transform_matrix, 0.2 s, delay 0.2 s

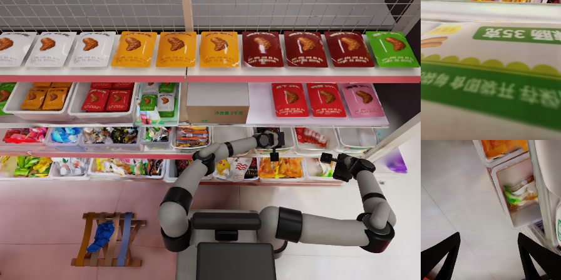R 301 -535 540, 11 -4 -99, 91 -39 12, 69. L 496 -268 484, 48 -20 -86, 3 98 -22, 61. Camera -106 33 1592, 47 2 -88, 2 -100 -1
right matrix: 0.393 0.913 0.113 0.301 0.920 -0.391 -0.038 -0.535 0.010 0.119 -0.993 0.540; gripper: 0.069
left matrix: -0.879 0.032 0.475 0.496 -0.075 0.976 -0.204 -0.268 -0.471 -0.215 -0.856 0.484; gripper: 0.061

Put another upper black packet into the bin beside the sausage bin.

right matrix: 0.392 0.913 0.114 0.301 0.920 -0.391 -0.037 -0.535 0.010 0.119 -0.993 0.540; gripper: 0.070
left matrix: -0.880 0.027 0.474 0.497 -0.085 0.973 -0.214 -0.270 -0.467 -0.229 -0.854 0.484; gripper: 0.021
